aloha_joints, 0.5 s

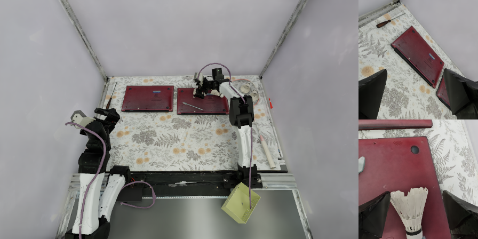R joints 10 144 118 -23 -49 -57, 573 -87 70, 30 82 -48, 95 -20 24, 79. L joints -4 28 49 -36 -26 -45, 220 344 314, 90 38 -22, 43 -66 61, 87. Camera -185 6 982, 50 2 -86, 0 -100 -2
[-0.070, 0.482, 0.851, -0.623, -0.451, -0.790, 1.00, 0.173, 2.508, 2.056, -0.404, -0.851, -0.988, 0.90]

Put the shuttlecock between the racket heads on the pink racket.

[-0.070, 0.482, 0.851, -0.623, -0.451, -0.790, 1.00, 0.177, 2.536, 2.040, -0.394, -0.858, -0.989, 0.61]
